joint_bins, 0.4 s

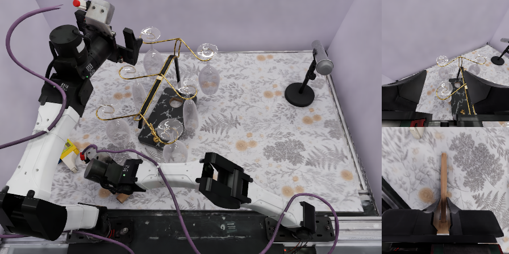R joints 79 144 121 -28 19 21, 161 283 29, 43 51 -74, 78 -63 2, 13. L joints -11 74 82 -9 14 5, 407 188 430, 91 -42 -4, -42 -90 -9, 92. Camera -190 3 940, 52 2 -85, 0 -100 -2

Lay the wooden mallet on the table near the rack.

128 126 124 131 127 127 0 128 128 128 128 128 128 255
